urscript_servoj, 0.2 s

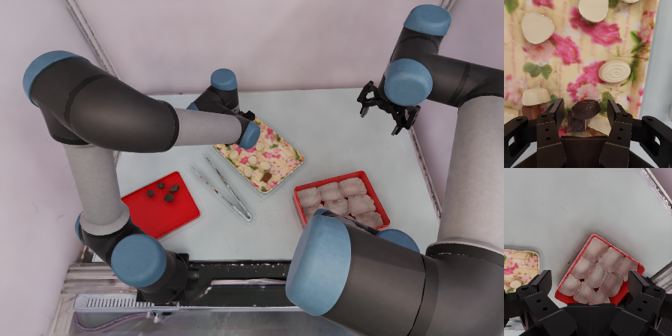R joints -205 -116 117 -89 -90 19, 326 -311 312, -3 1 -100, -69 -72 1, 85. L joints -217 -69 117 -138 -90 98, 490 108 42, 0 0 -100, -71 70 1, 50. Camera -189 2 960, 51 3 -86, -1 -100 -4
servoj([-3.5798, -2.0268, 2.0382, -1.5507, -1.5732, 0.3266]) # right
rq_move(0) # right
servoj([-3.7863, -1.2127, 2.0476, -2.4043, -1.5725, 1.7083]) # left
rq_move(106) # left

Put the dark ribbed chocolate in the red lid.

servoj([-3.7847, -1.1966, 2.0576, -2.4288, -1.5724, 1.7092]) # left
